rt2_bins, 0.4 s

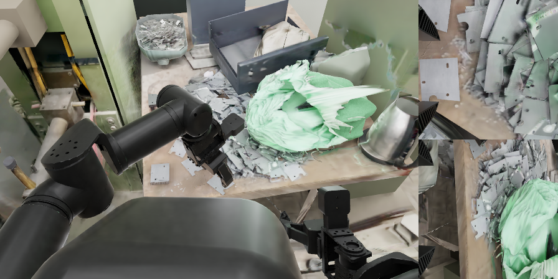R 367 -240 119, 79 9 -60, 12 -99 1, 94. L 532 -29 30, 16 -15 -98, -73 -68 -1, 78. Camera 15 -25 787, 66 2 -75, 1 -100 -2

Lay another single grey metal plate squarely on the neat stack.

0 128 128 128 128 128 128 0 125 118 126 124 127 138 43
